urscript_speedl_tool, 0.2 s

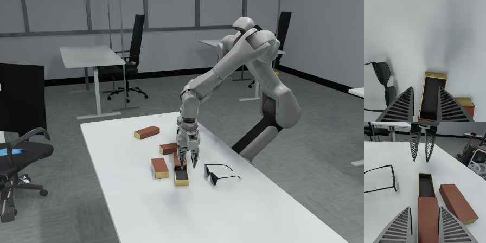R 12 749 1732, -8 57 -82, -99 -13 0, 54. L 26 753 1481, -1 98 19, -98 2 -19, 46. Camera 861, 0 34 94, 100 0 0

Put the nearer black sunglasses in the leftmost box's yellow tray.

speedl(in_tool([0.153, -0.123, 0.031, -0.45, 0.74, -0.26]), a=5) # right
rq_move(231) # right
speedl(in_tool([-0.028, -0.197, -0.011, -0.06, 0.24, -0.35]), a=5) # left
rq_move(184) # left
